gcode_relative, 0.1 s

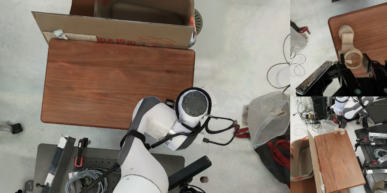R 519 -229 145, 2 -1 -100, 18 98 -1, 40. Camera 420 -106 1411, 10 1 -99, 13 -99 0

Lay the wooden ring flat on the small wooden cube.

G91 G1 X-0.3 Y-1.9 Z-1.3 A0.0 B0.0 C0.0 S0.2
